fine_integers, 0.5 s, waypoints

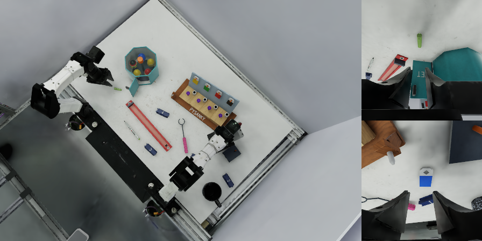R 372 -296 65, 8 -2 -100, -33 -94 0, 44. L 208 308 103, 7 -12 -99, 84 55 -1, 27. Camera 116 -321 1487, 15 16 -98, 72 -70 0
37173,-29586,6505,30832,-5313,1298,4356,20784,30754,10296,14402,26577,-1050,2713

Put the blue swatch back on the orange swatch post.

35574,-29996,5586,30966,-5558,-8,4370,20800,30760,10317,14397,26575,-1043,2682
